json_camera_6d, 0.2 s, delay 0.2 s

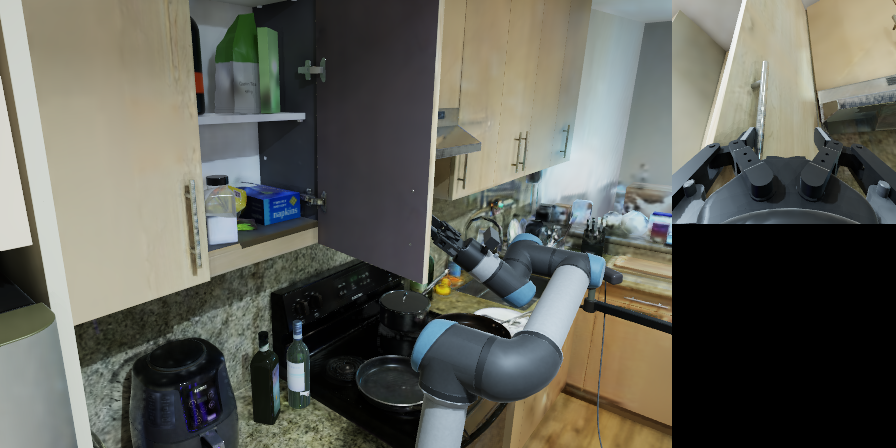R 222 -6 1115, -78 -62 7, 28 -26 92, 78. Camera 1011, 0 -96 -27
{"arm": {"position": [0.222, -0.006, 1.115], "rotation": [0.552, -0.744, -0.378, 0.285, -0.258, 0.923], "gripper": 0.078}}

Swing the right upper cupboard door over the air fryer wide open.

{"arm": {"position": [0.251, -0.024, 1.109], "rotation": [0.558, -0.749, -0.359, 0.251, -0.260, 0.933], "gripper": 0.078}}
